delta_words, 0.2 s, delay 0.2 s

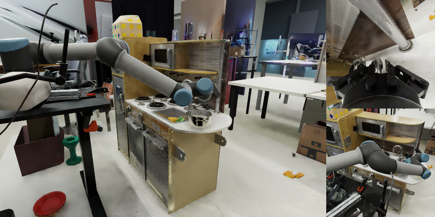R 244 321 1125, 16 55 82, 44 70 -56, 28. Camera 437, 0 30 95, 100 0 0

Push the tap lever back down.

R left 3 down 5 near 1 tipleft 1 close 1
